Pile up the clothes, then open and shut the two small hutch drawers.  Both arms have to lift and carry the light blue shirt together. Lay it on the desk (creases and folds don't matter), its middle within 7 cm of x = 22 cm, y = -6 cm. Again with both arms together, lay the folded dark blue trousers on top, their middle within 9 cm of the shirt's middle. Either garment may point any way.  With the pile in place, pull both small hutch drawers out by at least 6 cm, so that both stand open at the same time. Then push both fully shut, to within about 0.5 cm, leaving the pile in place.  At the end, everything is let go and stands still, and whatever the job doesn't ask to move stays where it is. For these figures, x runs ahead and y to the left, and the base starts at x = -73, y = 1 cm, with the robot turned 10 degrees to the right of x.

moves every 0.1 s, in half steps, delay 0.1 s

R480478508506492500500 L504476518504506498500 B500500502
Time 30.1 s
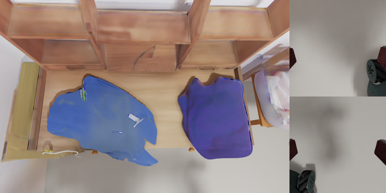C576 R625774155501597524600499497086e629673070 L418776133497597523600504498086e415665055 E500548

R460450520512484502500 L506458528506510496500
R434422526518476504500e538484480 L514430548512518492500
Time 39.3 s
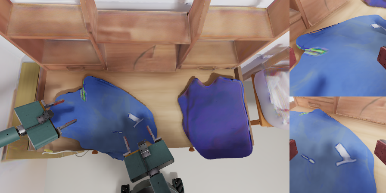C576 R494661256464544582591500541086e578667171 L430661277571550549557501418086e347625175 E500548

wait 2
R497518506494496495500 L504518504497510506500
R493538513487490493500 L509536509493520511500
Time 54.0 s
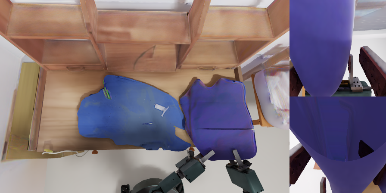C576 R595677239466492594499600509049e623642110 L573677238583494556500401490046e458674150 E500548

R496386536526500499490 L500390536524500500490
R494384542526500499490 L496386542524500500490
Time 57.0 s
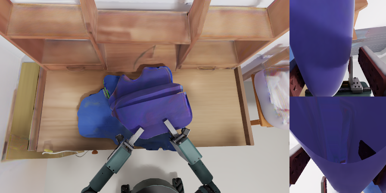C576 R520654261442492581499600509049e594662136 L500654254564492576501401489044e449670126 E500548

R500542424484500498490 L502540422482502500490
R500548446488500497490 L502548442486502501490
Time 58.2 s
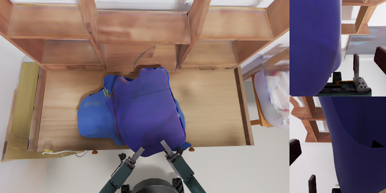C576 R519676247441501581501600499077e595655126 L501675241565499576500400499079e430669116 E500548

hold
hold
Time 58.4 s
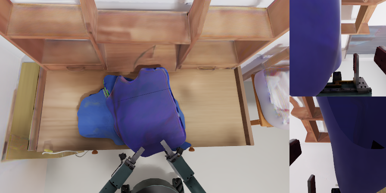C576 R519676247441501581501600499077e595655126 L501675241565499576500400499079e430669116 E500548

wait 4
R512500483 L488500485
R524500466 L473500469
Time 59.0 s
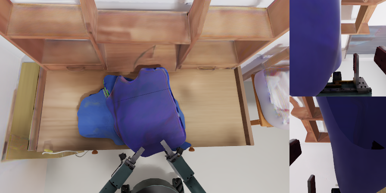C576 R520676246441501581501600499077e597654125 L500674240565499576500400499079e427668115 E500548

R543496450 L462492458
R562490442498502500500 L455484451
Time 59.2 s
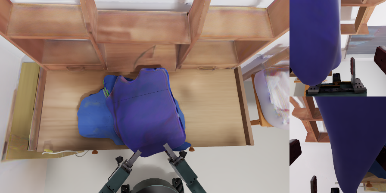C576 R525676241442502581501600499077e601651120 L495674236565499576500400499079e421666112 E500548

R585474452498508500490 L462454474496498502490
R600458468498512498490 L474428499496498502489e626458449
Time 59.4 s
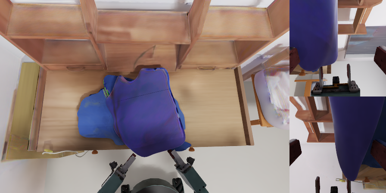C576 R534673236444502583501600498071e606645115 L492668232565499576500400499073e424663107 E500548

R604456485496512498490 L467426523496494504489e634472484
R601460498492510497493 L466430533494494503492
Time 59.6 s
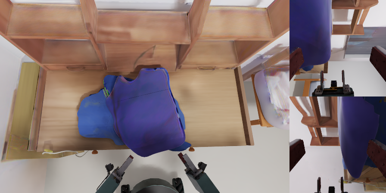C576 R545667234447503585501600498064e611639110 L488660234564502577501400501066e437660105 E500548

R590470523490508495491 L454446554493490505491
R580480542491508493493 L444464571493488505493
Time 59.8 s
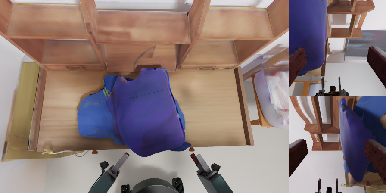C576 R555664236450507586503600493058e615637108 L484654239561505579502400504060e449660110 E500548

R568490565489506493492 L433480586491484505492
R560498581485504492494 L428492597491482507494
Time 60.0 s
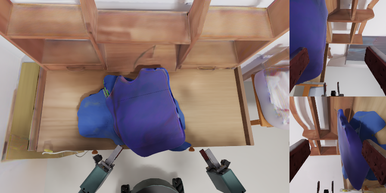C576 R563663242453513587505599488053e619641111 L477652248557509582504400508055e456664120 E500548

R559498589487504493493 L423494605493482507492e509552628
R557500588487502491495 L423496605491482507494e491546628
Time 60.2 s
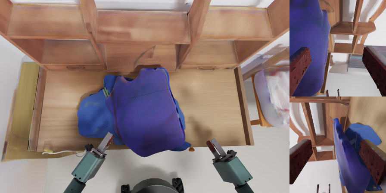C576 R569663252455519587508598483048e622651118 L469652259551513585505401512050e458669133 E500548

R553500592485506490493 L425502599489482507492
R547504593485508492494e488586615 L422506596489480507494
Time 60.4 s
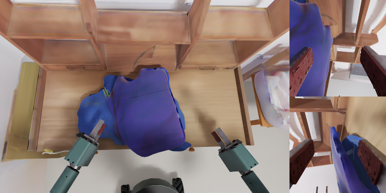C576 R576664262457526587512597477044e624661130 L461653269545518588507402517045e457673146 E500548

R538508598484514494492e459578624 L420514596485478507492
R530510604484518494494 L418522594481476506493
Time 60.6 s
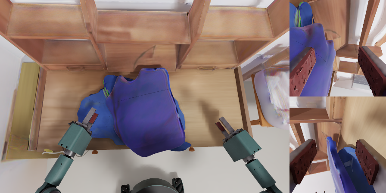C576 R580665272462533587512595470039e621670143 L452655279537524590508403523040e456674158 E500548

R519516609483524494492 L416532590479474508491
R509520607482528496494 L417538584477472508493
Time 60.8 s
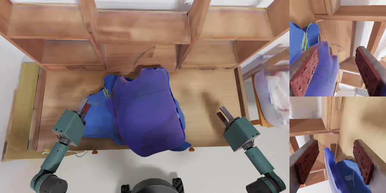C576 R583668283471540587512592462033e614675157 L443659289528533590508406532035e456674169 E500548

R503522611480530496492 L415546582475470506492
R501524613480530496493 L415548580473470505494
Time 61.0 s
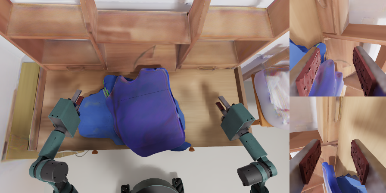C576 R583671295481547586508588454028e605677171 L434664298517542589505409542030e455672179 E500548

R497526612482528496492 L421548580473472505492
R499530612482528494494e432474618 L423550583475472506493
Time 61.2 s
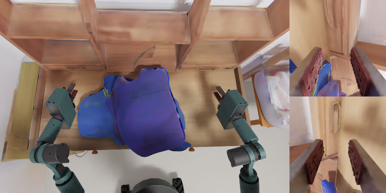C576 R583674306491553584504585447023e597676185 L426670306506552585501415552025e454669189 E500548

R497530586490516497500e462480579 L455540570487484505500
R496528562 L484530557
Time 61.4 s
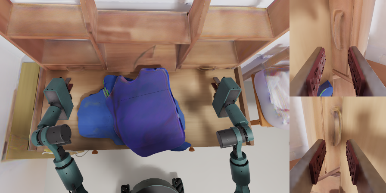C576 R581677317497556583501583444021e593674193 L420675314499557582499418557022e452667195 E500548

R501516530 L499518530
R501504506 L499504508
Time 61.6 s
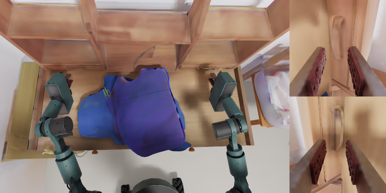C576 R582680320498557582502582443021e592674196 L420678318499557582500418557022e450666197 E500548

hold
hold
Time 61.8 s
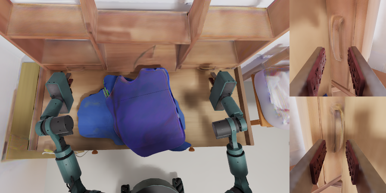C576 R582680320498557582502582443021e593674197 L420678318499557582500418557022e450666198 E500548

hold
R501510510 L503510510
R504520523 L506520523
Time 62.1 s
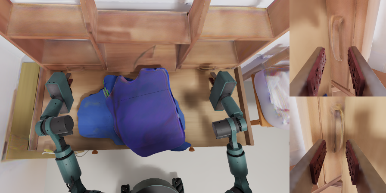C576 R582680321498557582501582443021e593674197 L420678319499557582499418557022e450666198 E500548

R506530535 L508532537
R508536543500502498500 L509538545
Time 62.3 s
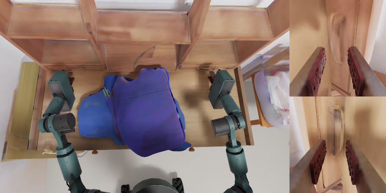C576 R582683324498557582501582443021e594673199 L421682322499557582499418557022e449665199 E500548

R506528537 L504528537
R503520526 L501520528
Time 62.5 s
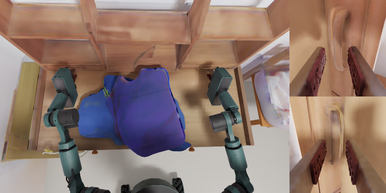C576 R583687329499557582502582443021e595673202 L422685327499557582499418557022e447665201 E500548

R502514516 L500514518
R501508512 L499506512
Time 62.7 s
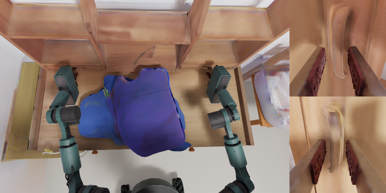C576 R583688331499557582502582443021e595673203 L422687329499557582500418557022e447664202 E500548

R499504506500500500479 L499504506500500500478e488504501
R500500500500500500479e512502503 L500502502500500500478e488506499
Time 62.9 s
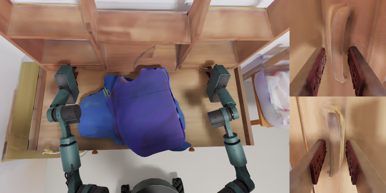C576 R583689332499557582502582443011e596673204 L421687330499557582499418557012e446664203 E500548

R500500500500500500489e512502503 L500500500500500500490
R502500500500500500489 L500500500500500500489
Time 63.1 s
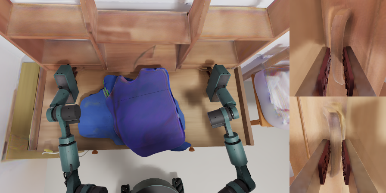C576 R583689332499557582502582443011e596673204 L421687330499557582499418557012e445665203 E500548

R502500500500500500489 L500502500500500500489
hold
